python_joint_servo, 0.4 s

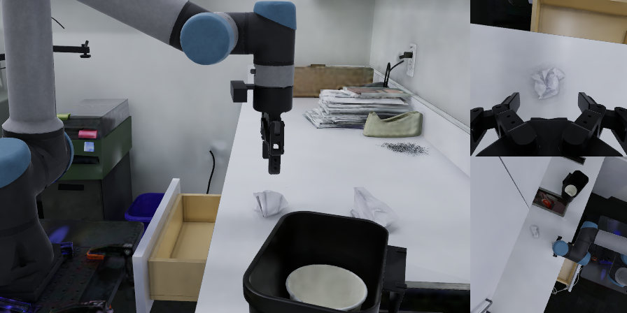R joints -184 -86 111 -115 -90 -189, 495 96 107, -1 0 -100, -8 100 0, 85. Camera 437 -780 409, -1 95 -31, 100 1 0
arm.servo_j([-3.218, -1.496, 1.932, -2.004, -1.571, -3.300])
arm.gripper.move(0.085)

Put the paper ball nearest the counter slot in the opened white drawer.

arm.servo_j([-3.225, -1.477, 1.964, -2.056, -1.571, -3.264])
